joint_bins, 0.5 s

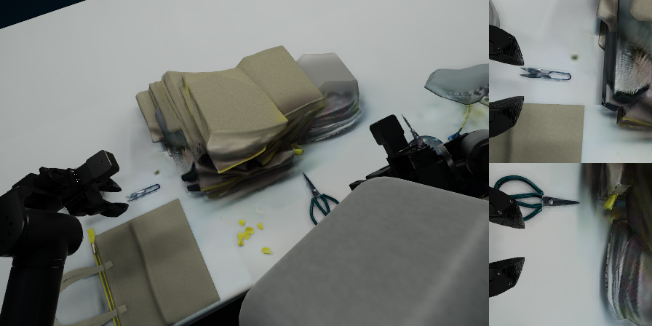R joints 104 -79 -69 -145 -113 26 -51, 222 -311 106, 26 0 -97, 0 -100 0, 40. L joints -28 47 -32 -96 -22 31 -82, 464 271 81, 5 -30 -95, -100 -7 -3, 43. Camera 158 59 860, 31 -15 -94, -44 -90 0

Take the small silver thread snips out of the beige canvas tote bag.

128 128 127 128 128 128 128 111 109 118 112 148 121 116 120 115
